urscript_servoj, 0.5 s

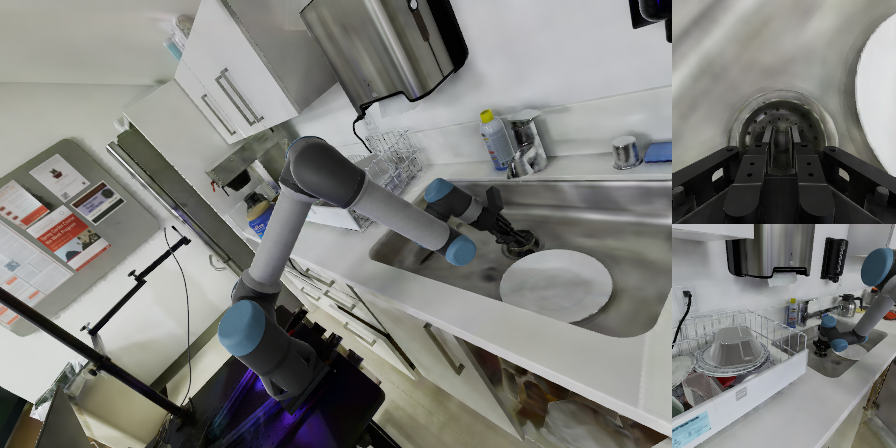R joints -203 -32 97 -181 -106 29, 692 -215 29, 28 -41 -87, -82 -57 0, 14. Camera 61 -732 751, 33 84 -43, 66 -53 -54
servoj([-3.5381, -0.5521, 1.6863, -3.1535, -1.8414, 0.5104])
rq_move(212)

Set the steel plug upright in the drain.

servoj([-3.5380, -0.4715, 1.6518, -3.2023, -1.8410, 0.5107])
rq_move(255)
